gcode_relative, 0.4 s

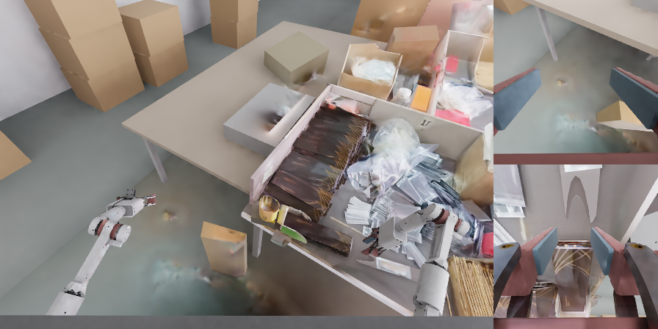R 477 -463 71, 9 17 -98, -91 40 -1, 41. L 648 411 159, 75 3 -66, 3 -100 0, 78. Base. Camera 115 -2 955, 66 0 -75, 0 -100 0

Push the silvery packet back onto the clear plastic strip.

T1 G91 G1 X-7.1 Y-18.1 Z-2.1 A-0.8 B0.5 C0.7 S42.1
M100 (base) 0.0 0.0 0.1
